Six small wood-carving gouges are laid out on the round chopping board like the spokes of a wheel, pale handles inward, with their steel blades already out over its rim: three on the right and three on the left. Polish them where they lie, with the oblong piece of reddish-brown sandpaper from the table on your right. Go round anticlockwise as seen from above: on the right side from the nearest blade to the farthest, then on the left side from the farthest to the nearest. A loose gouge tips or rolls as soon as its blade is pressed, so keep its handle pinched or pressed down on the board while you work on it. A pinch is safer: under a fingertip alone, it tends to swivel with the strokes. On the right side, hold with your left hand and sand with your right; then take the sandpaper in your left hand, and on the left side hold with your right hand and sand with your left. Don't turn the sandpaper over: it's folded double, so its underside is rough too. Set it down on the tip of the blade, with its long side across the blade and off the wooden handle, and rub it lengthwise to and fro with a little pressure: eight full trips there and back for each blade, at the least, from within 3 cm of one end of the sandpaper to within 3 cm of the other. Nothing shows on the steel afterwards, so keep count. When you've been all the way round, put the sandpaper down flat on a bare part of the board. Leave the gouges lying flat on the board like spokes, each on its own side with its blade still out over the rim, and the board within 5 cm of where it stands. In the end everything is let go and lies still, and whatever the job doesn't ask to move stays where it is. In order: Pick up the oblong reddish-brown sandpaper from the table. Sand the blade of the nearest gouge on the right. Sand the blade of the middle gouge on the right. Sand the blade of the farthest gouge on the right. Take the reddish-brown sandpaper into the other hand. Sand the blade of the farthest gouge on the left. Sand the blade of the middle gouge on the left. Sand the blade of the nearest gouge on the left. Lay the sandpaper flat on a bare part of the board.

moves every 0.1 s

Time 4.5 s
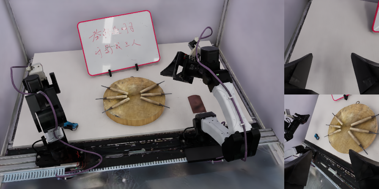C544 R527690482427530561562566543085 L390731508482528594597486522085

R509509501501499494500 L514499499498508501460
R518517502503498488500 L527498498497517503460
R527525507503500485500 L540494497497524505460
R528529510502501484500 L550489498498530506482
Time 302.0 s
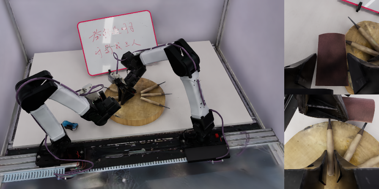C544 R475744490439562451440502580015 L450745490472532591587469538066

R522538491499500483490 L509506488492501497490
R522538491499500483490 L511508475486500495490
R522538491499500484490 L511510463482498493490
R522538491499500483490 L509510464482497494490
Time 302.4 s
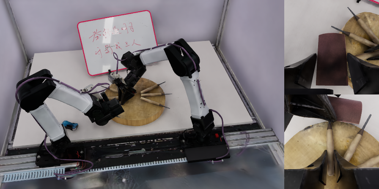C544 R475744490439562451440502580015 L455746484476542588586468539066

R522538491499500483490 L510505462481497493490
R522537491499500483490 L511501462480497492490
R523538491499500483490 L514499464482498491490
R523538491499500483490 L509495479490499495490
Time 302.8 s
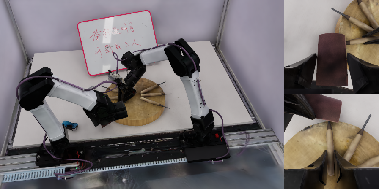C544 R475744490438562451440502580015 L459745476479555581584468544066

R523538491499500483490 L501494495499498499490
R523538491499500483490 L495496514508498503490
R523538491499500483490 L491497528515499506490
R523538491499500483490 L485494541522499508490
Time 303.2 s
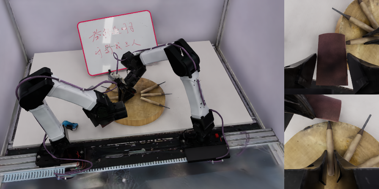C544 R475744490438562451440502580015 L458746477477552582584468544066

R523538491499500483490 L481490548526499511490
R523538491499500483490 L489485541523499508490
R522538491499500483490 L494482536520499505490
R522538491499500483490 L495483532518498504490
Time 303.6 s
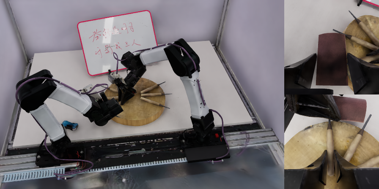C544 R475744490438562451440503580015 L452745488473535590587469539066

R522538491499500483490 L499495512507499501490
R522538491499500483490 L506506493495501497490
R523538491499500483490 L509507488492502497490
R522538491499500484490 L511509475486500495490
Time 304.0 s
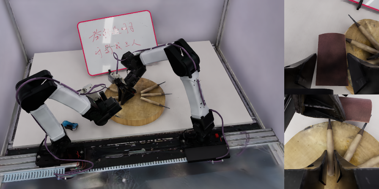C544 R475744490438562451440503580015 L451745489472534590587468539066

R523538491499500483490 L512510463481498493490
R523538491499500483490 L511510464482498493490
R522538491499500483490 L511505462481497493490
R523538491499500483490 L510501461481497492490
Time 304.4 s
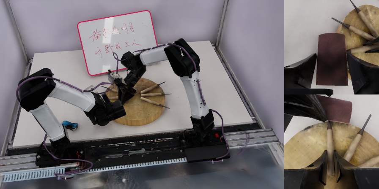C544 R475744490438562451440503580015 L457746480477548584584467542066

R523538491499500483490 L514498464482498492490
R523538491499500483490 L508496480490498496490
R523538491499500483490 L500494496498498500490
R523537491499500483490 L493497515508498504490
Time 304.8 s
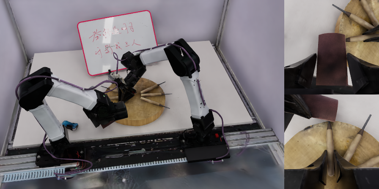C544 R475744490438562451440502580015 L460745474479556580583467545066

R523538491499500483490 L490497529516499506490
R523538491499500483490 L485494541522499509490
R523538491499500483490 L482489548526499511490
R523538491499500483490 L489484541523499508490
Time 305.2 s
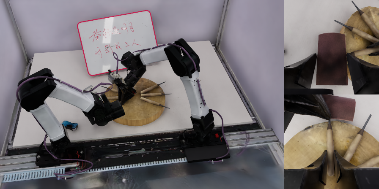C544 R475744490438562451440503580015 L453746484474543587586469541066

R523538491499500483490 L493483536521499506490
R523538492499500483490 L494483532518498505490
R523538492499500483490 L499495513507500501490
R523538491499500483490 L506506493495501497490
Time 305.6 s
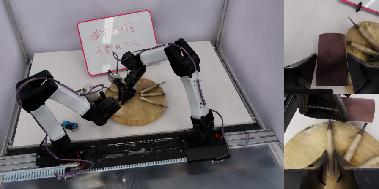C544 R475744490438562451440503580015 L450745490472531591587469538066

R523538491499500483490 L509507487492502497490
R522538492499500483490 L511509474486500495490
R523538492499500483490 L512510463481498493490
R523538492499500483490 L511510464481498493490
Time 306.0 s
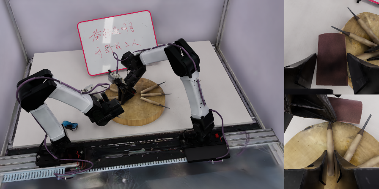C544 R475744490438562451440503580015 L455746484475542588586468539066

R523538491499500483490 L510505462481497492490
R523538491499500483490 L510501462481496492490
R523538492499500483490 L514498464482498492490
R523538492499500483490 L513488477494500498490
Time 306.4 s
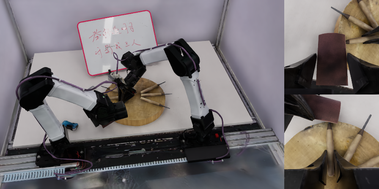C544 R475744490438562451440503580015 L460745475479555581583467544066

R523538491499500483490 L507481490505502504490
R523538491499500483490 L504480497511502507490
R523538491499500483490 L502479503513502508490
R523538491499500483490 L496485507509499505490
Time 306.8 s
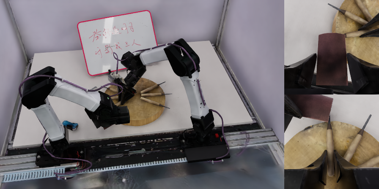C544 R475744490438562451440503580015 L462742472480552583586469541066

R523538491499500483490 L492490508505498503490
R523538491499500483490 L491494507502497501490
R523538491499500483490 L490496506501497500490
R523538491499500483490 L491497505500498500490
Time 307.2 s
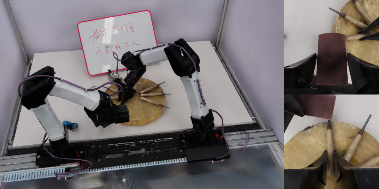C544 R475744490438562451440503580015 L460741473478552583585468542066

R523538491499500483490 L491499504499498500490
R523538491499500483490 L492500504498498499490
R523538491499500483490 L493501504497498498490
R523538491499500483490 L494501503497499498490
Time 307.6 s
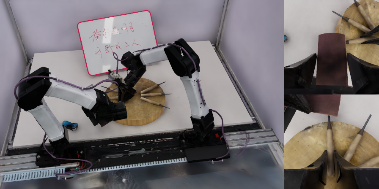C544 R475744490438562451440503580015 L458741475477553582584468544066

R523538491499500483490 L497501501
R523538491499500483490
R523538491499500483490
R523538491499500483490
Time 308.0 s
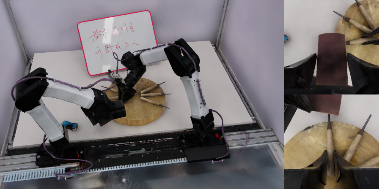C544 R475744490438562451440503580015 L458741475478555581584468545066

R523538491499500483490
R523538491499500483490
R523538491499500483490
R523538491499500483490
R523538491499500483490
R523538491499500483490 L504502503498498497490
R523538491499500483490 L510504505496496494490
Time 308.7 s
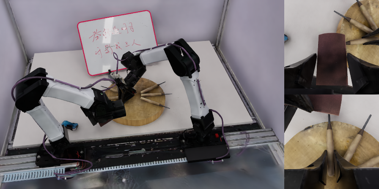C544 R475744490438562451440503580015 L457742475477556580583468546066

R523538491499500483490 L509508503496497494490
R523538491499500483490 L509510498497499496490
R523538491499500483490 L510507496498500496490
R523538491499500483490 L508505495498500497490
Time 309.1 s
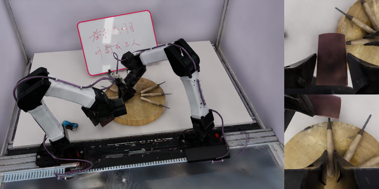C544 R475744490438562451440503580015 L458744475477559578581467549066

R523538491499500483490 L505502496
R523538491499500483490 L504498497499500499490
R523538491499500483490 L498500511507500503490
R523538491499500483490 L493501524514500506490
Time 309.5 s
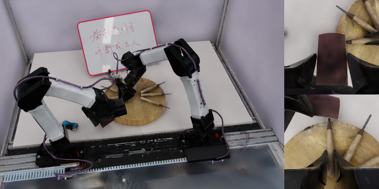C544 R475744490438562451440503580015 L458745475477559577580467549066

R523538491499500483490 L487498537521500509490
R523538491499500483490 L484491546526499510490
R523538491499500483490 L492485540523500507490
R523538492499500483490 L493480537522500507490
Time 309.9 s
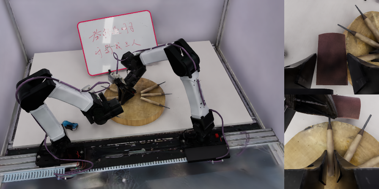C544 R475744490438562451440503580015 L451747485472544585584468544066

R523538492499500483490 L492478535522499507490
R523538492499500483490 L499490517511500502490
R523538492499500483490 L510502499499502497490
R523538492499500483490 L519505479488501492490
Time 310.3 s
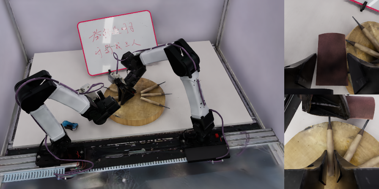C544 R475744490438562451440503580015 L449746489470536588585467542066

R523538492499500483490 L521508464481500490490
R523538492499500483490 L517509465482499491490
R523538492499500483490 L514505462481498491490
R523538492499500483490 L514500461480497491490
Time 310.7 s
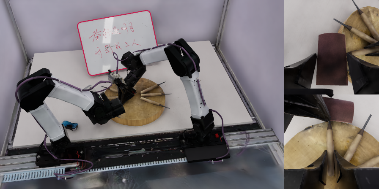C544 R475744490438562451440503580015 L456746481476551583582465545066

R523538492499500483490 L518497463481499490490
R523538492499500483490 L512494476489499494490
R523537492499500483490 L503494489496499498490
R523538491499500483490 L495497508506499503490
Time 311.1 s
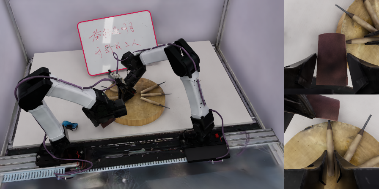C544 R475744490438562451440503580015 L459745475478559577580466549066

R523538491499500483490 L491498523513499506490
R523538492499500483490 L486494537521499508490
R523538492499500483490 L483489546526499510490
R523538492499500483490 L491485539523500508490
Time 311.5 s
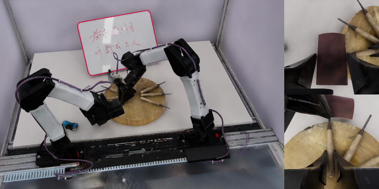C544 R475744490438562451440503580015 L452747483472547584583468546066

R523538492499500483490 L493480537522500507490
R523538492500500483490 L492478535522499507490
R523538492500500483490 L498490517511500502490
R523538492500500483490 L510502499499502497490
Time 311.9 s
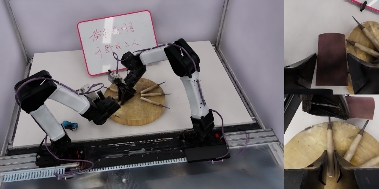C544 R475744490438562451440503580015 L449746490470535589585467542066

R523538492500500483490 L519505478488501492490
R523538492500500483490 L521509464481500490490
R523538492500500483490 L517509465482499491490
R523538492500500483490 L513505462481498491490
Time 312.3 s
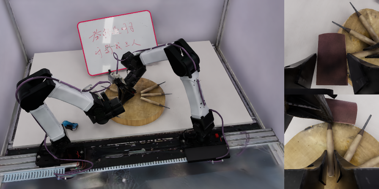C544 R475744490438562451440503580015 L455746483475547585583465544066

R523538492500500483490 L514501461480497491490
R523538492500500483490 L518497463481499490490
R523538492500500483490 L513494476488499494490
R523538492500500483490 L503493489496499498490
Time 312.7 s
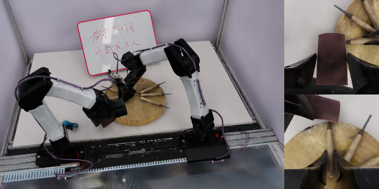C544 R474744490438562451440503580015 L459745475478559578580466549066

R523538492499500483490 L495496508505499503490
R523538492500500483490 L491498523514499507490
R523538492500500483490 L486494537521499508490
R523538492500500483490 L483490546526499510490
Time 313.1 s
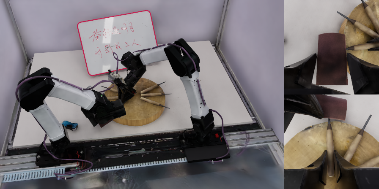C544 R474744490438562451440503580015 L455747480474552581582468547066

R523538492500500483490 L490485539523500508490
R523538492500500483490 L493480536522500507490
R523538492500500483490 L492478535522499507490
R523538492500500483490 L499490518511500502490
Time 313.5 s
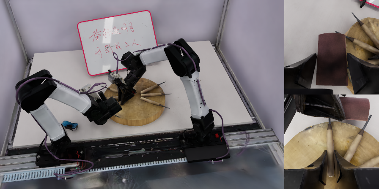C544 R474744490438562451440503580015 L449746489470536588585468542066

R523538492500500483490 L509502499498502496490
R523538492500500483490 L519505478488501492490
R523538492500500483490 L521509464481500490490
R523538492500500483490 L518509465482499491490
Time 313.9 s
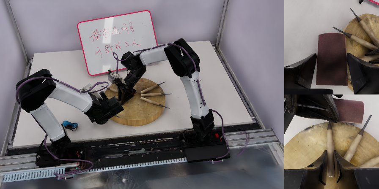C544 R474744490438562451440503580015 L454746485474544586584466542066

R523538492500500483490 L514505462481498491490
R523538492500500483490 L514500461480497490490
R523538492500500483490 L518497463481499490490
R523538492500500483490 L513494476488499493490
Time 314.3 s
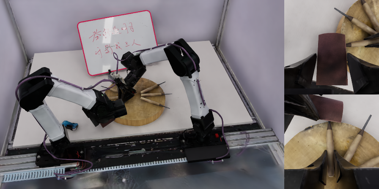C544 R474744490438562451440503580015 L459746476478558579581466548066

R523538492500500483490 L504493489496499498490
R523538492500500483490 L496496508506499503490
R523538492500500483490 L491498523514499506490
R523538492500500483490 L486494537521499508490
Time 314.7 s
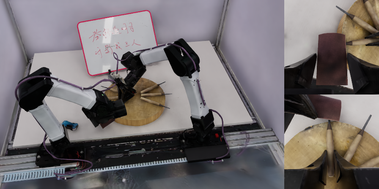C544 R474744490438562451440503580015 L457746477476556579581467548066

R523538492500500483490 L482490546526499510490
R523538492500500483490 L490485539523500508490
R523538492500500483490 L493480536522500507490
R523538492500500483490 L493478535522499507490
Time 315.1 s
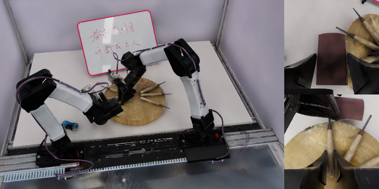C544 R474744490438561451440503580015 L451747487471540587584467543066

R523538492500500483490 L499490518510500502490
R523538492500500483490 L510502499498502497490
R523538492500500483490 L519506478488502492490
R523538492500500483490 L521509464481500490490
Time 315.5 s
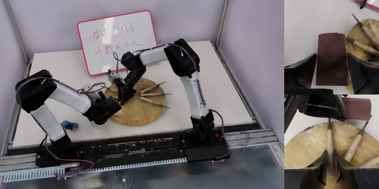C544 R474744490438561451440503580015 L451746488472539588584467542066

R523538492500500483490 L516509465482499491490
R523538492500500483490 L514505462481498491490
R523538492500500483490 L513501463481497491490
R523538492500500483490 L519497463481499490490
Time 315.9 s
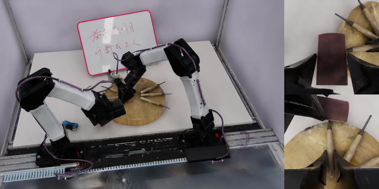C544 R474744490438561451440503580015 L457747478476554581582466547066

R523538492500500483490 L517487475493501496490
R523538492500500483490 L512478486505502503490
R523538492500500483490 L504482494506502504490
R523538492500500483490 L496488501505499504490
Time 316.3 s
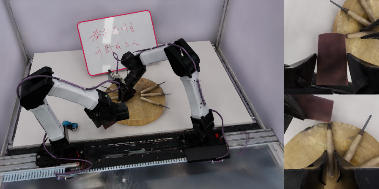C544 R474744490438561451440503580015 L462744473480558579583467545066

R523538492500500483490 L489492505503497502490
R523538492500500483490 L491493505503498501490
R523538492500500483490 L491493506502497500490
R523538492500500483490 L490495506501498499490
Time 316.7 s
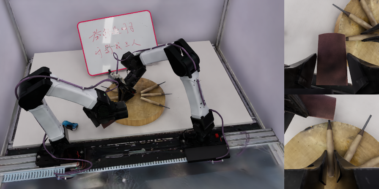C544 R474744490438561451440503580015 L460743474478558579581466547066

R523538492500500483490 L490496506500498500490
R523538492500500483490 L492497504499499499490
R523538492500500483490 L498497502
R523538492500500483490
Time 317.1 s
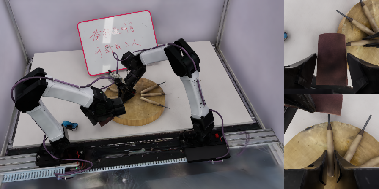C544 R474744490438561451440503580015 L457742475477558578580466549066

R523538492500500483490
R523538492500500483490
R523538492500500483490
R523538492500500483490
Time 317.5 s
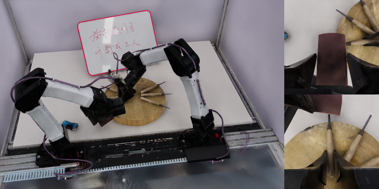C544 R474744490438561451440503580015 L457742475477559578581467549066

R523538492500500483490
R523538492500500483490
R523537492500500483514
R523537492500500483506
R523536492500500483509
R521535495501500484500
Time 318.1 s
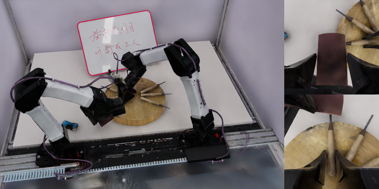C544 R475744489439561450440504580022 L457742475477559578581466549066

R514526497501500489506
R506516500502500494505
R499506503502500500500
R492495506502500504500
